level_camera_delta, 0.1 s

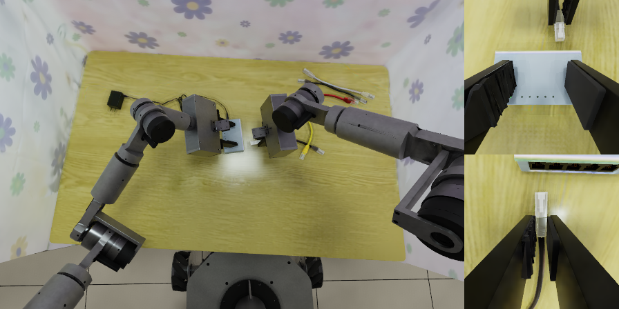R 97 767 214, -19 98 -2, -15 0 99, 11. L 0 752 227, 59 80 7, 12 0 -99, 50. Camera 794, 1 98 22, 100 -1 0

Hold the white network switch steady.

R498501500500500500489 L500501500500500501498
